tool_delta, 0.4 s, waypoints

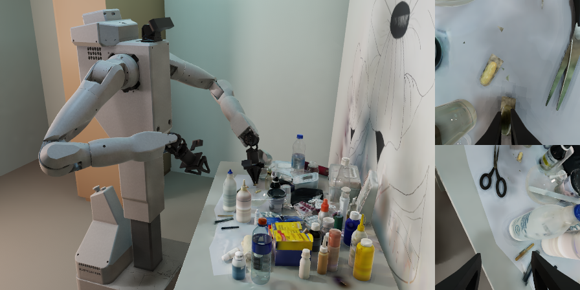R -60 708 1604, 59 74 33, 76 -35 -55, 47. L 186 854 1817, 9 88 -46, -89 28 36, 9. Camera 886, 0 34 94, 100 0 0

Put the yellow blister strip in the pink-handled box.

R500500500500500499501 L482533423507493482491
